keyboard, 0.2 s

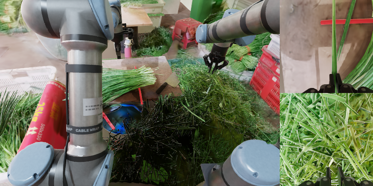R 413 562 764, 0 100 -1, 83 0 -56, 15. L -129 558 907, 1 100 -1, 11 -1 -99, 7. Camera 658, 0 69 72, 100 0 0

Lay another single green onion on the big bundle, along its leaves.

R> x1 L> a14 f8 s49 q1 l1 x1
